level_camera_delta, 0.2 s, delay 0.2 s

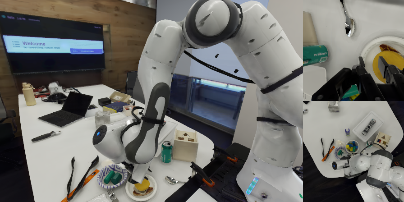R -2 545 533, 47 82 33, -43 54 -72, 30. Camera 641, 1 33 94, 100 -3 0

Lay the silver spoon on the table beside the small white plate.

R554511512472490493500
